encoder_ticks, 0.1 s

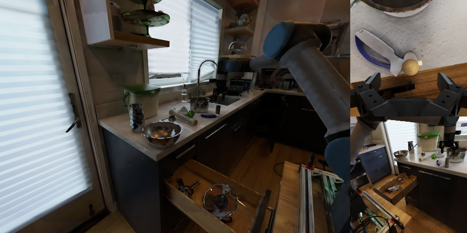R joints -220 -43 55 -103 -90 -29, 699 -404 123, 0 0 -100, -19 -98 0, 85. Camera 255 604 367, 62 -70 -34, -75 -66 1
-451,1564,2678,877,1025,1721,85

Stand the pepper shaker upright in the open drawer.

-455,1583,2667,869,1024,1711,85
